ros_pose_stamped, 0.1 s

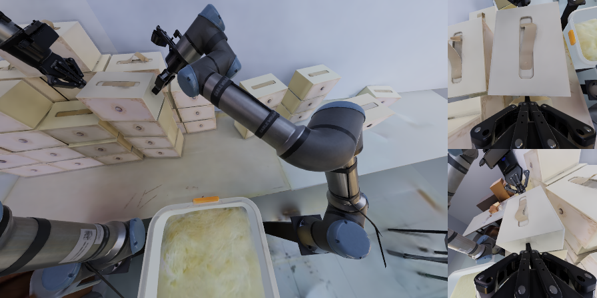R 546 207 447, -23 77 -59, 91 -4 -41, 0. L 557 453 452, 8 -31 -95, -99 4 -10, 0. Camera 89 -22 765, 49 -5 -87, -7 -100 2
right_pose: {position: {x: 0.5465, y: 0.2069, z: 0.4467}, orientation: {x: -0.701, y: -0.551, z: -0.165, w: 0.422}}
right_gripper: {position: 0.0004}
left_pose: {position: {x: 0.5573, y: 0.4532, z: 0.4516}, orientation: {x: 0.680, y: -0.716, z: 0.142, w: 0.075}}
left_gripper: {position: 0.0000}

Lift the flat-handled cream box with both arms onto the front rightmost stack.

right_pose: {position: {x: 0.5529, y: 0.2094, z: 0.4340}, orientation: {x: -0.699, y: -0.551, z: -0.167, w: 0.424}}
right_gripper: {position: 0.0000}
left_pose: {position: {x: 0.5642, y: 0.4528, z: 0.4389}, orientation: {x: 0.679, y: -0.716, z: 0.144, w: 0.077}}
